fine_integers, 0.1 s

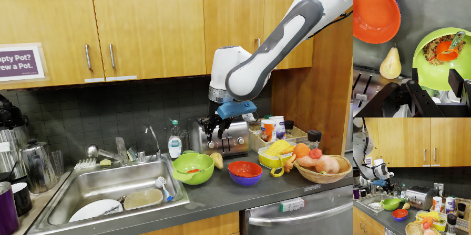R 560 176 214, 31 -3 -95, 1 100 -3, 46. Camera -19 577 450, 90 -38 -20, -40 -91 -8
55996,17605,21428,36,28247,-404,4589

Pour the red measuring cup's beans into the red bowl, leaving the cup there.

59671,23433,16298,718,27940,-136,4676
